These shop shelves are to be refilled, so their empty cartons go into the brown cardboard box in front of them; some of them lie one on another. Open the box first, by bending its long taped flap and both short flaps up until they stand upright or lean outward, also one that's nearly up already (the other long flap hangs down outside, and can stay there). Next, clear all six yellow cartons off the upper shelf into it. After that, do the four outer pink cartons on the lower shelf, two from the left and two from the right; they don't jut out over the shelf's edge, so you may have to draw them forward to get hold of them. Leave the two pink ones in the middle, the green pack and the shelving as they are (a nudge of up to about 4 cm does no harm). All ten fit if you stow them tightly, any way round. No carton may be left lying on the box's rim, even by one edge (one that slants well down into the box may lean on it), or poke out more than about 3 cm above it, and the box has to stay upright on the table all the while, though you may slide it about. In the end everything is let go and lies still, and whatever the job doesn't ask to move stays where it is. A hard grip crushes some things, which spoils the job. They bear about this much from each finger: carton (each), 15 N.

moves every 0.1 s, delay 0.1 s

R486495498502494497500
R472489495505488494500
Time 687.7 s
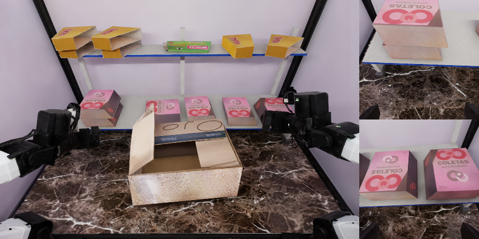C541 R587612380500549587600503498091 L419619372498554584600496505091

R468487495506487493500
R464483494508485492500
R465478495510486492500
R470476497511488493500
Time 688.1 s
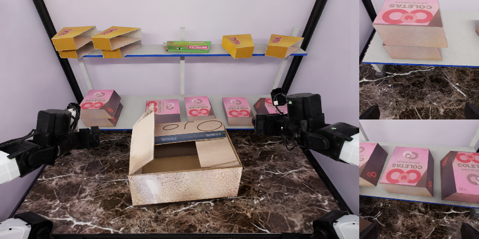C541 R577612378490548587599497513091 L419619372498554584600496505091

R468473497512487492500
R467470497513486492500
R470471498513488493500
R466468498514487494500
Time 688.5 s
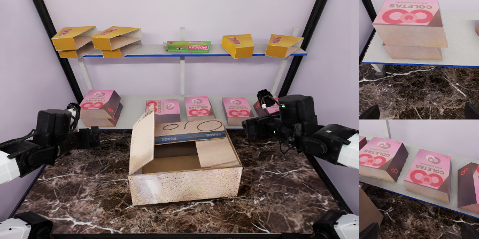C541 R566610375479545587595487530091 L419619372498554584600496505091

R464467499514486493500
R467469500513488494500
R465468499513487494500
R463469497514486494500
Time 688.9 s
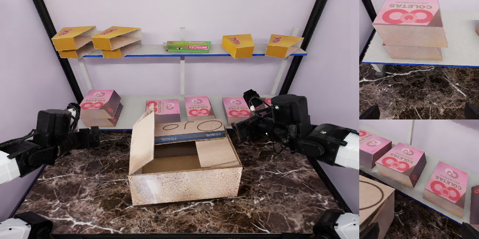C541 R556607372469542586588479542091 L419619372498554584600496505091

R468471498513488495500
R464471496513486495500
R462470495514485494500
R466471496512486496500
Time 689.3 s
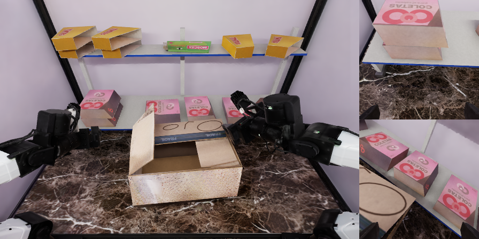C541 R545604370460539583578467553091 L419619372498554584600496505091

R462471494513484496500
R460472493513483495500
R464474493512485497500
R460474491512483496500
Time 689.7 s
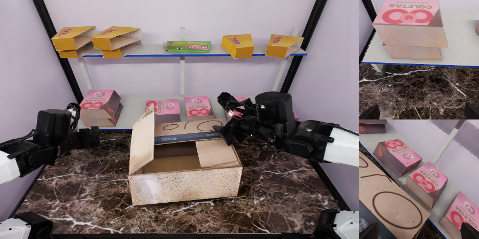C541 R535601367450537579566457562091 L419619372498554584600496505091

R459474490513482495500
R465474492511485497500
R461475490512482496500
R460476488513481495500
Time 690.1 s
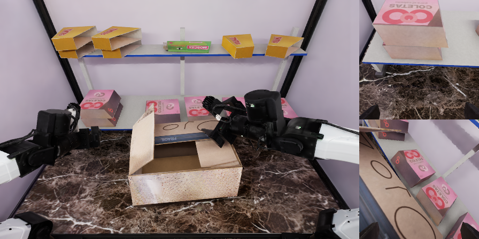C541 R525599364441536573552448568091 L419619372498554584600496505091

R466477491511484497500
R462478488512482497500
R460478487512481496500
R453477484514478495500
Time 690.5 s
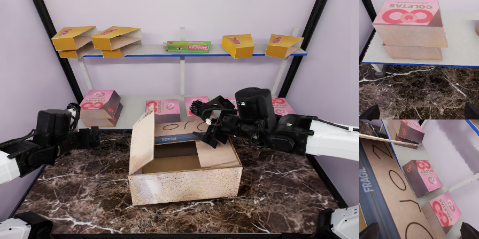C541 R516598361433536565536440571091 L419619372498554584600496505091

R448478481515475494500
R450482480515475493500
R451484480515475492500
R453492481513478493500
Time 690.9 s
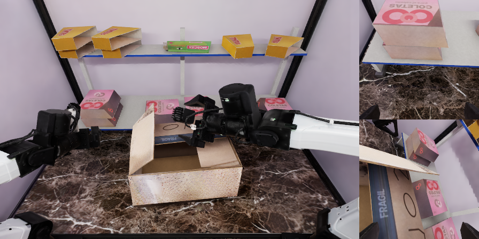C541 R501596357423536553515430569091 L419619372498554584600496505091

R454501481510482495500
R465505485507487497500
R466510488505492499500
R466508492504496503500
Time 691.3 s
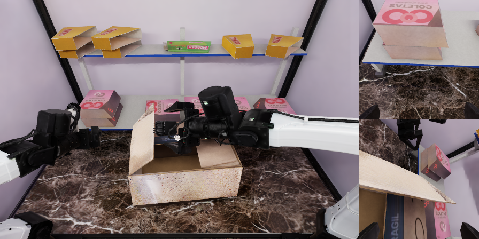C541 R490600352419541542497425566091 L419619372498554584600496505091

R469499495504498506500
R469481497504499506500
R470461500505501507500
R466446501506502507500
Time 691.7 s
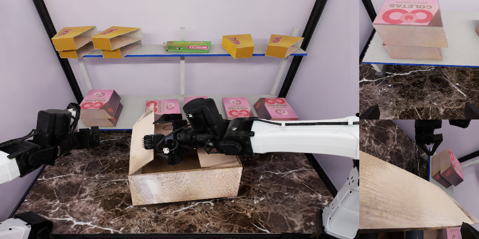C541 R482608349418543538491425566091 L419619372498554584600496505091

R466450498505502505500
R465469496503503501500
R463482496503503498500
R461492495503503498500
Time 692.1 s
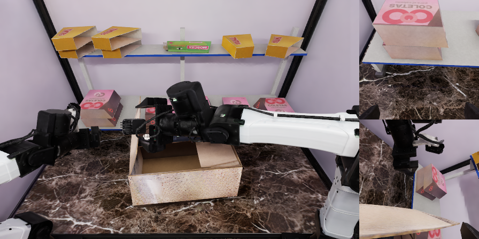C541 R469592349416535541496421561091 L419619372498554584600496505091

R461498495503503498500
R462506494503503498500
R463511494504503498500
R490512498503505496500
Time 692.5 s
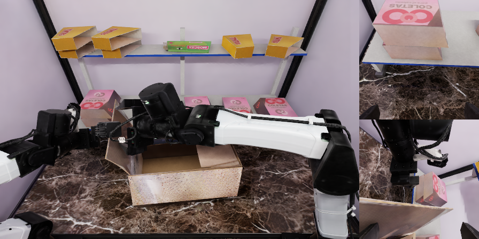C541 R456593347417536542495420559091 L419619372498554584600496505091

R517510501502506494500
R535503504501507494500
R546499505501507494500
R551491506501508495500
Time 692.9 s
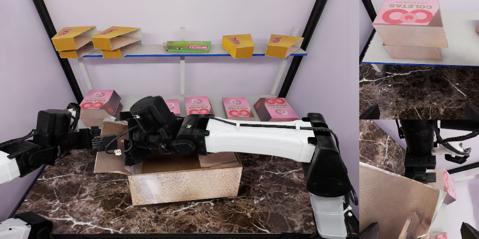C541 R458602346422544544489420559091 L419619372498554584600496505091

R550489508501508495500
R551491511501508495500
R550494510501508495500
R548500509501508494500
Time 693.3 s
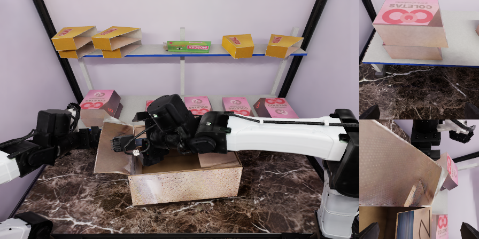C541 R469602346426548547487421560091 L419619372498554584600496505091

R536497507501506496500
R530495507502505497500
R527495507502505497500
R528496506502505497500
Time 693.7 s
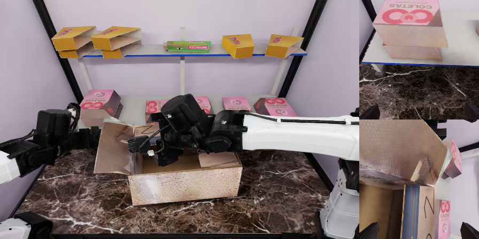C541 R480605347432554550484423561091 L419619372498554584600496505091

R526494506502505498500
R524492506502505499500
R521492506502504499500
R519493506501504499500
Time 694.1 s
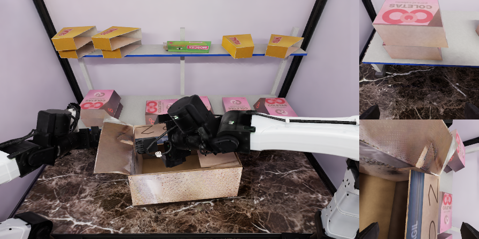C541 R486606347435556551483423562091 L419619372498554584600496505091

R519494506501504499500
R519494505501504499500
R518494505502504499500
R514492505502503500500
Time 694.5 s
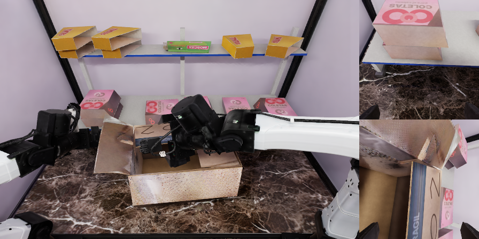C541 R489607348437558552482424562091 L419619372498554584600496505091

R511491505502503501500
R510492505502503501500
R509492504502503501500
R509491504502503501500
